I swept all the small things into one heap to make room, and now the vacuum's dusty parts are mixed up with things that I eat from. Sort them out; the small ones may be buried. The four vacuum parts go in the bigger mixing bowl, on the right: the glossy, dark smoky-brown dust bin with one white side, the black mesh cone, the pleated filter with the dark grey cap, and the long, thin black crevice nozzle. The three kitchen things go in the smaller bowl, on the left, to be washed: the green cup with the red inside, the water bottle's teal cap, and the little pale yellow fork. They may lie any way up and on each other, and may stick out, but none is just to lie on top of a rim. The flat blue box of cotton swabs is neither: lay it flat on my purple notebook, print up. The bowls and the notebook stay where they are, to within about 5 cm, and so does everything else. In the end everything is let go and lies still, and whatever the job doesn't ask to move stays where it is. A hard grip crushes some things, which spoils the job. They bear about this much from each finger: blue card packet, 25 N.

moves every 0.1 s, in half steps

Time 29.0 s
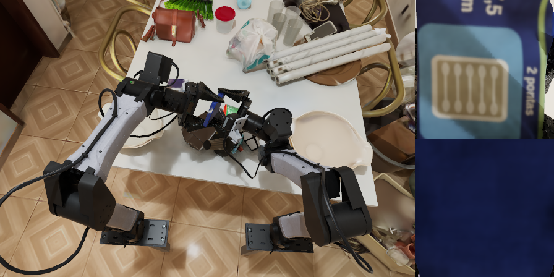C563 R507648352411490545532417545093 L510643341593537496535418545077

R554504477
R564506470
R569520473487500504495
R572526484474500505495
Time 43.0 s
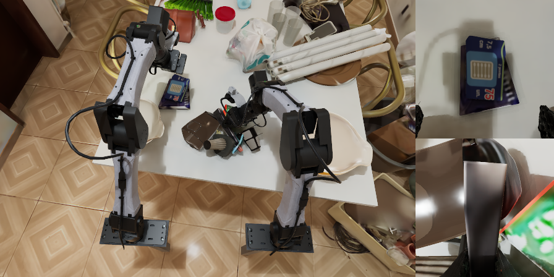C563 R519698364438578501566552553017 L469667405509590543597502475093

R500502500499500498494 L500496500
L500496500
hold
L500496500
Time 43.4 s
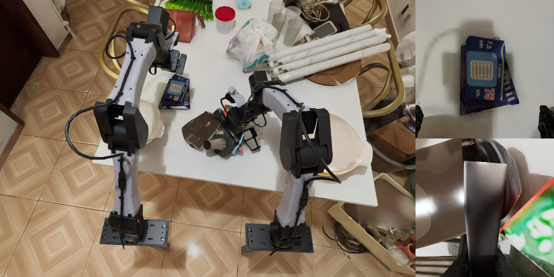C563 R519698364438578501567552553017 L469667405509590543597502475093

hold
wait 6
R487492527
R473484551
R475484546
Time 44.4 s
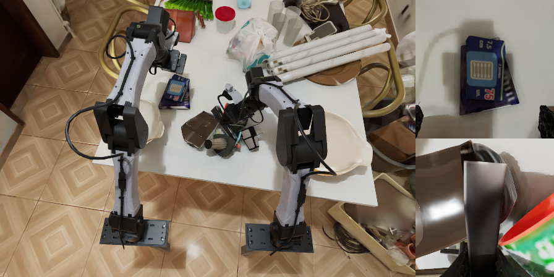C563 R517699369439579500567551554017 L469667405509590543597502475093

R484464546
R492448548
R499422548
R504406530495502504490 L501496502
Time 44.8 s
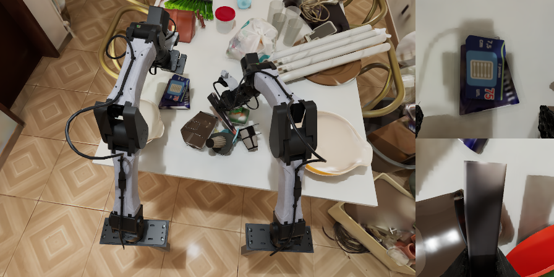C563 R514692380439579503567549557017 L469667405509590543597502475093

R509422502490502503490 L501496502
R510422485488502503490 L510496497501508502500
R511420474486502502490 L520498490500516506500
R510408476488502503490 L525500487498522509500
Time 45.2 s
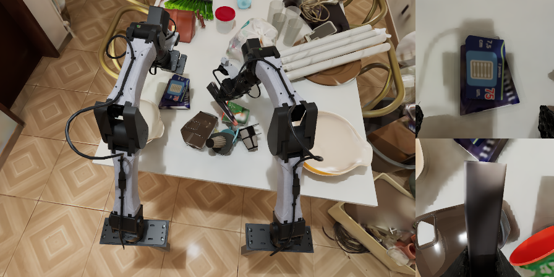C563 R513680382439579503566549556017 L470667405509590543596503473093

R511424478490502503490 L525500487498520507500
R527430470495502497490 L531502483498526509500
R542434464498502492490 L531504479497530511500
R552426465505500488490 L534506474495534514500
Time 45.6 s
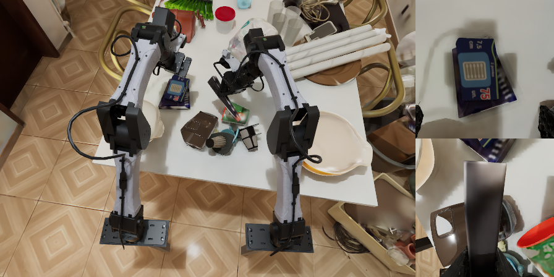C563 R515672380441581502568548556017 L474667404511590542593506463093

R573426465512500482490 L541508470494536514500
R590434458516498475490 L542510465492538515500
R593440453517496472490 L536510465492536515500
R596444449517494470490 L534510466492538515500
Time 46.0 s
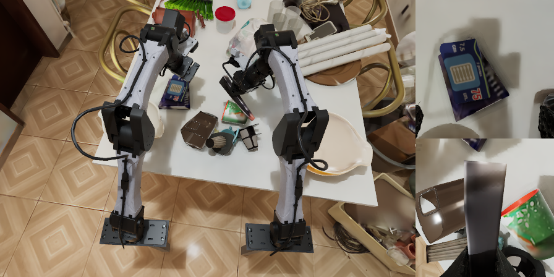C563 R524669378450587505572538558017 L480668401512591541586511449093

R600452448516492467490 L536512465492538515500
R592462450514494469490 L534512466490536515500
R598468448511492466490 L536512465490538515500
R600466448511492466490 L538512467490538515500
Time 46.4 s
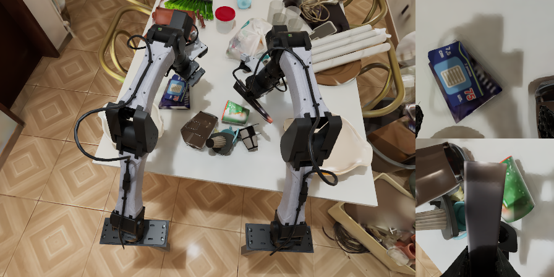C563 R538667372467594508575521563017 L486667398514591538574516434093

R593464453512492468490 L533520470490536515500
R596464450509492464490 L535528470488538516500
R600464448508490462490 L537538469486538518500
R593466447507490465490 L534538472488536516500
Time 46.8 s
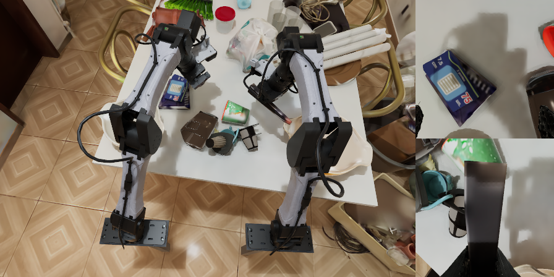C563 R551667368483598509574507567017 L492665394515592537561520423093

R597468444504490463490 L538544473488538516500
R600466443502490462490 L536548471486540518500
R593468447501490465490 L534550472486536518500
R597468444498490463490 L538550471486538518500
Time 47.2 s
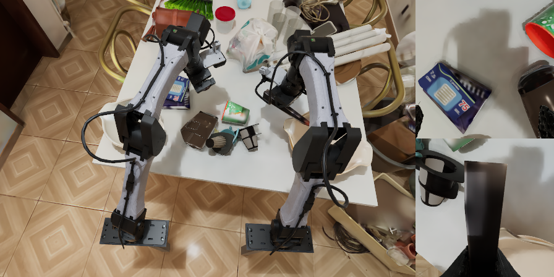C563 R562666365497600509571496570017 L497666392516592535547523415093

R598470442496490462490 L538548471488540518500
R592468441495492466490 L532546474490536517500
R594466441492492465490 L534546474490538517500
R597466440490490463490 L536548473490538517500
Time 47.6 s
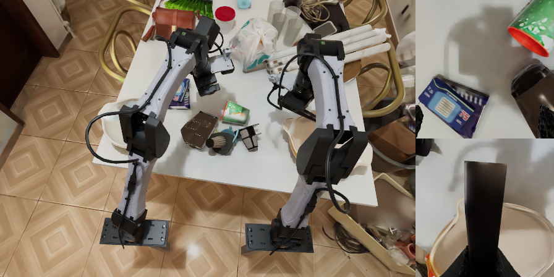C563 R576666360515599505566487574017 L504667388518593533529527408093

R587468441488490466490 L532548474490536517500
R591468438486490464490 L534550472490538517500
R594466436484490463490 L536552471491540519500
R587466441485492467490 L532554474490536517500
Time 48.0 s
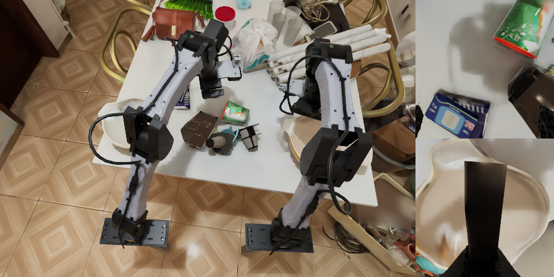C563 R587667356528596499560484578017 L509667386519593532514530406093

R591464439481492468490 L536558473490538517500
R593464439478490467490 L540562472491540519500
R583466442479492470490 L536562473488536518500
R581470440476492472490 L547576468486532518500
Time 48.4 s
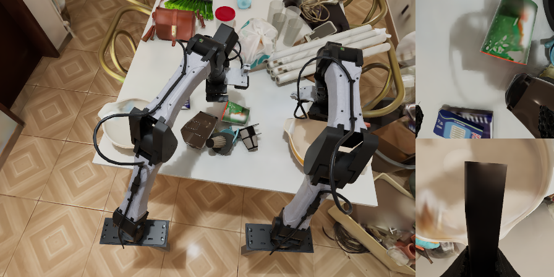C563 R600665351542590490554483583017 L516669382521593530494531405093

R582472442472492473490 L557584466486528518500
R580474443470492475490 L560582463486526516500
R585488441463492477490 L560588463486518516500
R591502439455492479490 L557592467487510514500
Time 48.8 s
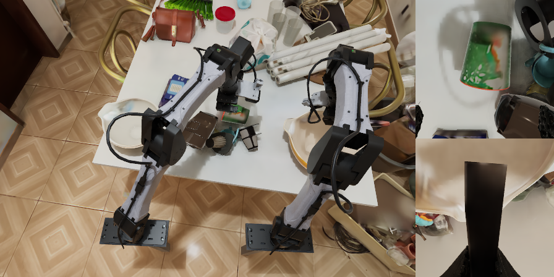C563 R611664346552583482549488586017 L526676375520595523481527406093

R571506449460494484490 L538578481489504511500
R556528455468494488490 L518562491491500511500
R543546461476494488490 L502554499491496511500
R540560466480496489490 L496548501492496510500
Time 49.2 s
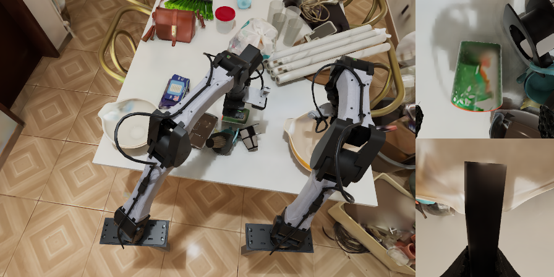C563 R618672341556578470546502589017 L531679373520596521477526406093

R537564477490498488490 L495544504492496510500
R532560489499500488490 L495540504494496510500
R525558493501500489490 L495540504494496508500
R521550494502500491490 L494536502494496508500
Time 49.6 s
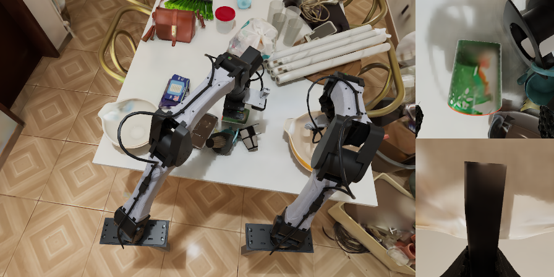C563 R620684340557576468545504589017 L530682373518596520478524406093

R519528493502502491490 L494522500495498505500
R518520491502502491490 L496510499
R518516489500502492490 L497500497
R514520484498502494490 L497494497
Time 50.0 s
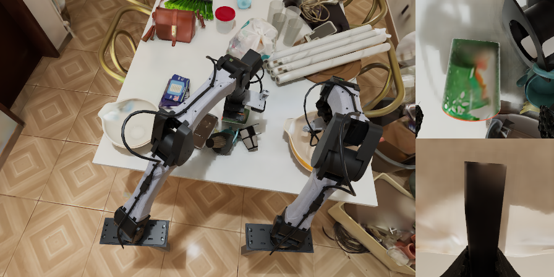C563 R621689341558575470544501590017 L530685374516597519478523405093

R514518484496502495490 L497496497
R514514484496502495490 L498496499
R514512484496502495490 L499496498
R512512482496502495490 L499496498
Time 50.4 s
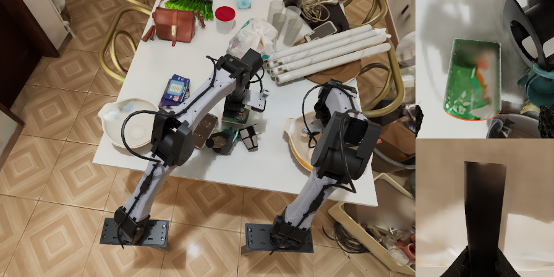C563 R621692341558575470544501590017 L530685374516597520478523405093

R511512480496502495490 L499498496
R511508480496502495490
R511502480496502495490
R512498482496502495490
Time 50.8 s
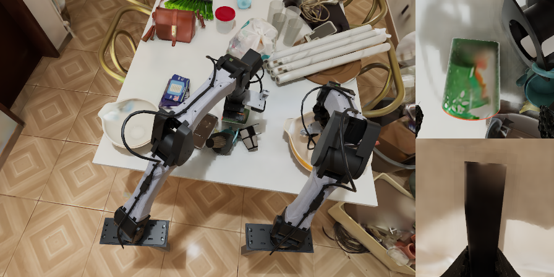C563 R621694341559575471544501590017 L530685374516597519478523405093

R511496480496502495490
R511494480495502495490
R511494478495502495490
R511492478495502495490
